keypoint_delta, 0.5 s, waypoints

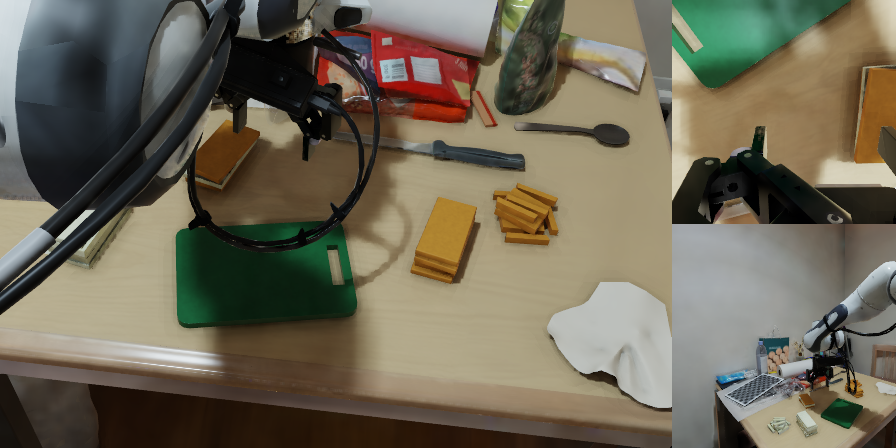R -21 665 701, -1 100 2, -91 -2 41, 83. Camera 743, 6 75 66, 100 -8 0

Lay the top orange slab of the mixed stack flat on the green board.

R434541536495498491510502499
